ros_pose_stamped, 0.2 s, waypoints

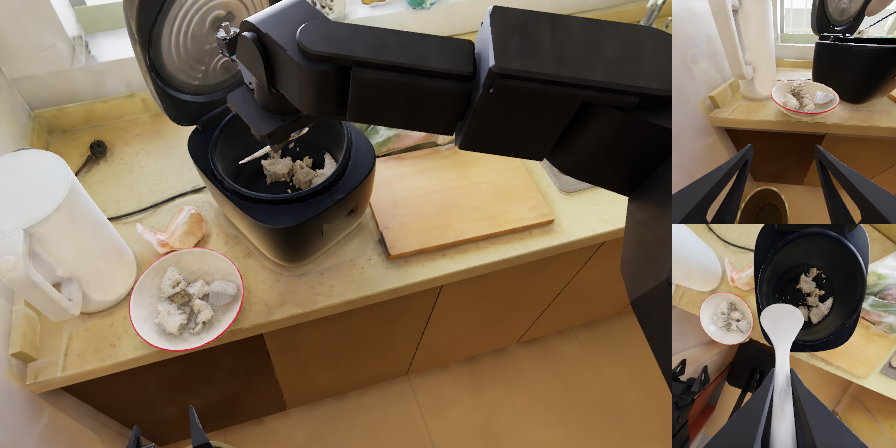R 546 24 325, 19 7 -98, 43 -90 2, 16. L 307 253 89, 97 7 -24, 7 -100 0, 70. Camera 113 71 773, 54 -15 -83, -27 -96 0
right_pose: {position: {x: 0.5459, y: 0.0235, z: 0.3251}, orientation: {x: -0.970, y: -0.223, z: -0.100, w: 0.014}}
right_gripper: {position: 0.0161}
left_pose: {position: {x: 0.3068, y: 0.2526, z: 0.0895}, orientation: {x: -0.787, y: -0.027, z: -0.616, w: 0.023}}
left_gripper: {position: 0.0702}

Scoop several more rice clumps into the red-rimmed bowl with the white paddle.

right_pose: {position: {x: 0.5639, y: 0.0242, z: 0.2830}, orientation: {x: -0.986, y: -0.125, z: -0.114, w: 0.004}}
right_gripper: {position: 0.0000}
left_pose: {position: {x: 0.3067, y: 0.2527, z: 0.0895}, orientation: {x: -0.787, y: -0.027, z: -0.616, w: 0.023}}
left_gripper: {position: 0.0704}
